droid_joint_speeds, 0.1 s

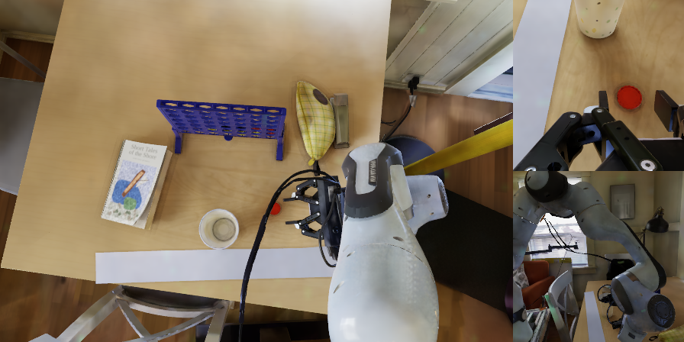R joints 1 33 -25 -123 62 110 18, 469 -38 62, 0 74 -67, 100 4 5, 49. Camera 420 41 968, 16 -1 -99, -6 -100 0

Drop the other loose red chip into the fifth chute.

[-0.02, 0.04, 0.01, 0.04, 0.00, -0.05, 0.02, 0.45]
